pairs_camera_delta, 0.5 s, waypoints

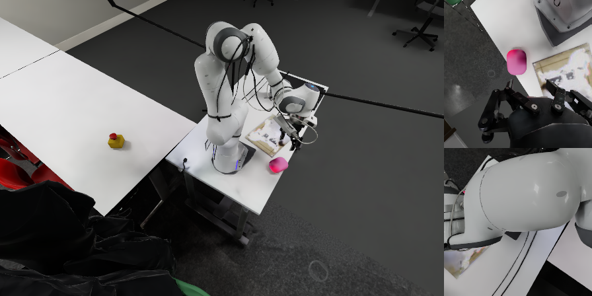R 344 -17 1167, -12 72 69, -39 -67 63, 85. Camera 1052, 0 -59 -81

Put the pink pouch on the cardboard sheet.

position x=-26 y=+75 z=-7 rotation rx=+4.0 ry=-2.2 rz=+7.9 grip=-1
